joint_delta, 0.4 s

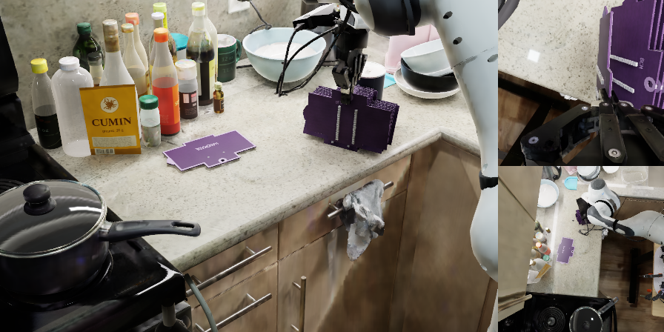R joints -4 40 -30 -84 24 115 120, 625 -310 131, -4 7 -100, 36 -93 -8, 3. Camera -243 638 764, 66 -52 -54, -62 -78 0

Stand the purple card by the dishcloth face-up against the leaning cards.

R470546522557524484487497
